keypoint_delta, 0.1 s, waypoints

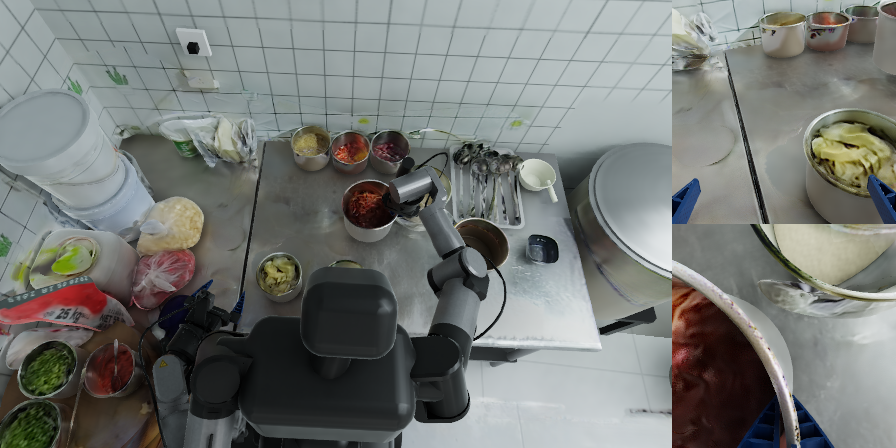R 200 1156 635, -4 97 22, 93 12 -35, 5. L -320 1107 358, 31 30 90, 94 2 -33, 101. Camera 1311, 0 89 46, 100 0 0

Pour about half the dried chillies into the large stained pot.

R505435507503499503493499507
